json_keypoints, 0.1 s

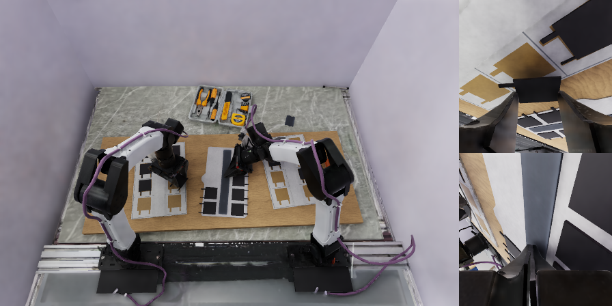R 292 -7 32, 3 74 -67, -2 -67 -74, 0. L 261 167 52, -6 1 -100, 85 -53 -5, 44. Camera -164 10 964, 50 -2 -86, -1 -100 2
{"right": {"points": [288.4, -96.3, 112.4, 292.2, -0.4, 39.7, 291.8, -13.8, 24.8]}, "left": {"points": [268.4, 166.0, 171.5, 288.3, 149.8, 50.0, 234.5, 183.6, 53.4]}}

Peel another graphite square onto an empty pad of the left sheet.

{"right": {"points": [288.4, -98.1, 108.0, 293.1, -4.9, 31.9, 292.6, -18.8, 17.5]}, "left": {"points": [264.5, 179.1, 186.7, 289.2, 169.8, 66.7, 238.4, 185.4, 66.8]}}
